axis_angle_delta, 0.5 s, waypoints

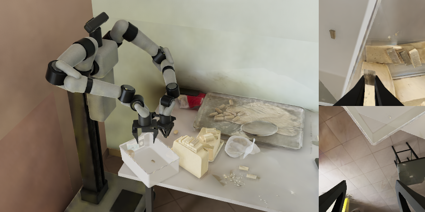R 359 -296 274, 7 -13 -99, 92 38 1, 66. L 374 -63 136, 6 -1 -100, 24 97 1, 12. Camera 849 -1448 1317, -29 77 -56, 94 35 0

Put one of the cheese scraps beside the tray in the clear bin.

right position: 0.0 0.0 0.0; gripper: 6.6
left position: -0.7 -6.0 -0.5; rotation: 0.10 0.25 -0.96 3.7; gripper: 0.7
